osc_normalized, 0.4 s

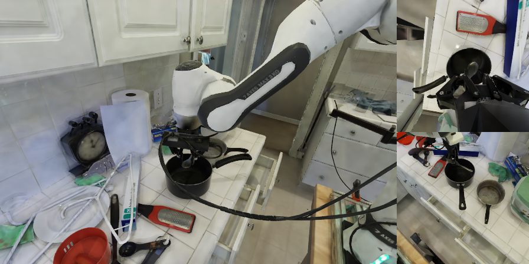R 596 85 144, 4 -13 -99, 92 39 -1, 33. Camera 315 551 585, 40 -76 -51, -86 -50 7

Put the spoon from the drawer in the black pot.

[-0.011, 0.000, -0.264, 0.000, 0.000, 0.000, 1.00]
